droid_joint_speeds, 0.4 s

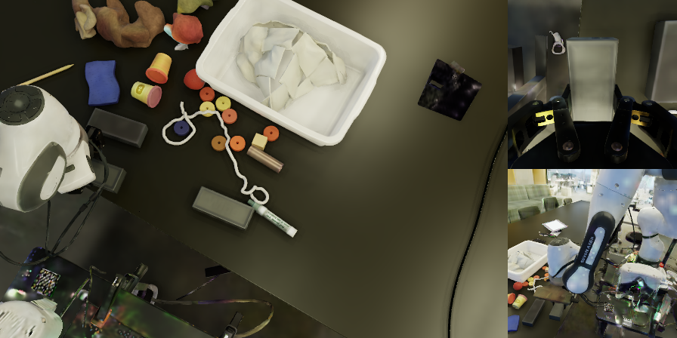R joints 60 34 -14 -134 37 165 94, 370 317 80, 0 2 -100, 99 14 0, 51. Camera 286 -114 1029, 25 14 -96, 48 -88 0

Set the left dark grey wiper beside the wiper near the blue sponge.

[0.19, 0.27, -0.06, 0.42, 0.00, -0.19, 0.42, 0.88]
